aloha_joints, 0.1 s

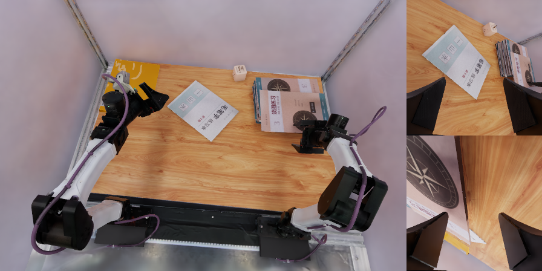R joints -20 93 57 -25 -13 71, 368 -366 90, 51 4 -86, -86 -2 -51, 79. L joints -5 72 50 5 16 -37, 392 206 246, 89 -35 -30, -8 -76 65, 84. Camera -42 17 921, 41 1 -91, 7 -100 2
[-0.081, 1.250, 0.866, 0.080, 0.280, -0.653, 1.00, -0.348, 1.619, 0.993, -0.443, -0.231, 1.246, 0.94]

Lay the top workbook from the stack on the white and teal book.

[-0.111, 1.368, 0.980, 0.167, 0.383, -0.782, 1.00, -0.355, 1.578, 0.881, -0.131, -0.298, 1.277, 0.86]
